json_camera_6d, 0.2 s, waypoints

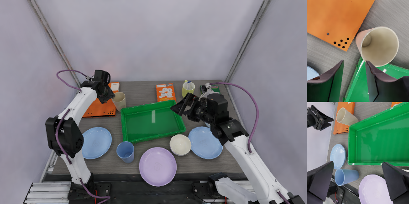R 122 36 713, -53 -34 77, 73 28 63, 87. L -269 -20 929, -14 6 99, 82 -55 15, 34. Camera 882, -2 -62 -78
{"right": {"position": [0.122, 0.036, 0.713], "rotation": [0.427, -0.899, -0.102, 0.729, 0.275, 0.626], "gripper": 0.087}, "left": {"position": [-0.269, -0.020, 0.929], "rotation": [-0.548, -0.836, -0.033, 0.824, -0.546, 0.151], "gripper": 0.034}}

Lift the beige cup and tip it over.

{"right": {"position": [0.122, 0.036, 0.713], "rotation": [0.427, -0.899, -0.102, 0.729, 0.275, 0.626], "gripper": 0.087}, "left": {"position": [-0.272, -0.040, 0.937], "rotation": [-0.503, -0.858, -0.102, 0.842, -0.513, 0.165], "gripper": 0.034}}
